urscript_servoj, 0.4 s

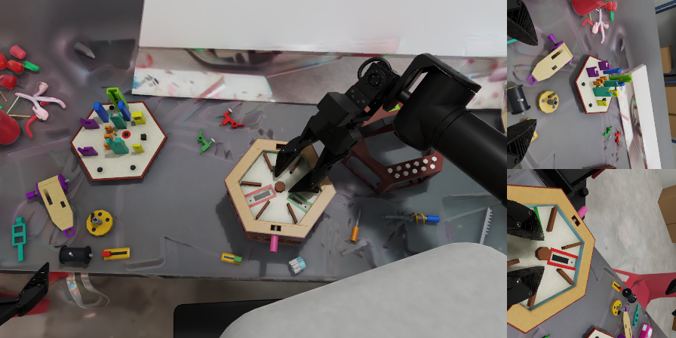R joints -53 -26 70 -59 -16 -18 81, 383 -18 125, -45 62 -64, 81 58 -1, 35. L joints 37 8 48 -117 1 17 -63, 270 454 146, 75 -30 -59, -39 -92 -4, 92. Camera 151 56 914, 31 -2 -95, -5 -100 0
servoj([-0.9183, -0.4531, 1.2149, -1.0225, -0.2783, -0.3072, 1.4210]) # right
rq_move(158) # right
servoj([0.6389, 0.1383, 0.8333, -2.0451, 0.0141, 0.3050, -1.1023]) # left
rq_move(0) # left

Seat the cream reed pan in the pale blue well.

servoj([-0.9101, -0.4448, 1.2214, -1.0216, -0.2716, -0.3084, 1.4040]) # right
rq_move(156) # right
